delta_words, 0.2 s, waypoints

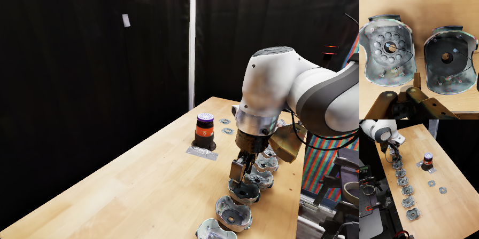R 179 380 372, -1 100 1, -66 0 -75, 68. Camera 442, 0 46 89, 100 0 0

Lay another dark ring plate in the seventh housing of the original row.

R right 35 up 19 away 70 tipnear 1 cw 17 tipright 1 close 1
